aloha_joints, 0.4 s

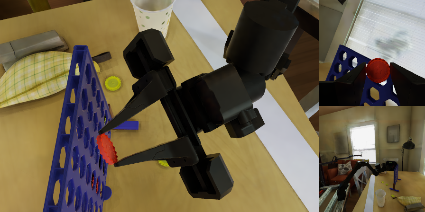R joints 18 134 81 70 24 -31, 607 120 246, 96 -12 26, -22 -89 39, 29. Camera 645 225 532, -30 -34 -89, -75 67 0
[0.310, 2.339, 1.411, 1.217, 0.421, -0.536, 0.34]

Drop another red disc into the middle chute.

[0.317, 2.349, 1.442, 1.230, 0.438, -0.539, 0.29]
